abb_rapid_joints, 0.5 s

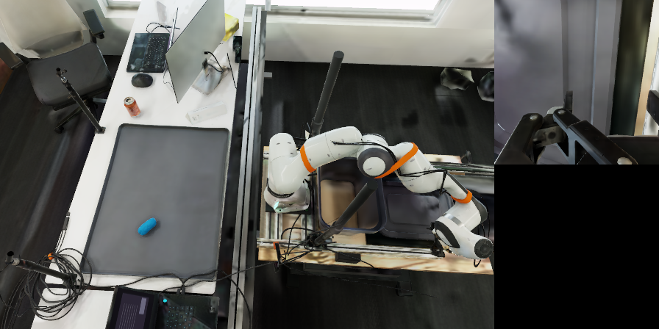R joints 8 -58 138 -79 57 106 132, 674 -173 82, 2 36 -93, 1 -93 -36, 74. Camera -101 -597 1481, -4 46 -89, 100 7 0
MoveAbsJ [8.3,-57.8,138.2,-78.5,57.4,105.6,132.3], vmax, fine, tool0;
g_MoveTo 74.2;

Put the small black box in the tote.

MoveAbsJ [9.0,-56.8,138.0,-79.7,55.6,105.6,133.1], vmax, fine, tool0;
g_MoveTo 73.6;
